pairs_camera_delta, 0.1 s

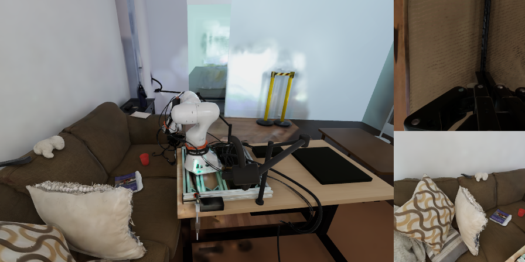R -212 169 1863, 5 90 42, -99 8 -6, 6. Camera 992, 0 -90 -43

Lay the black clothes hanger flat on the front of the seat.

position x=+1 y=+0 z=-2 rotation rx=+0.1 ry=+0.0 rz=-0.1 grip=-6
